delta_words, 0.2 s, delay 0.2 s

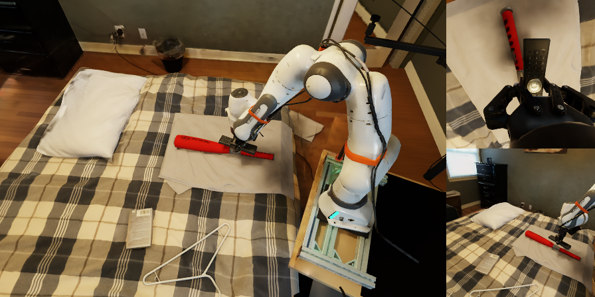R 75 1078 790, 3 100 -2, -39 -1 -92, 49. Camera 1187, 0 81 58, 100 0 0

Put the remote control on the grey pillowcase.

R left 38 up 2 near 46 tipaway 1 ccw 13 tipleft 2 close 40
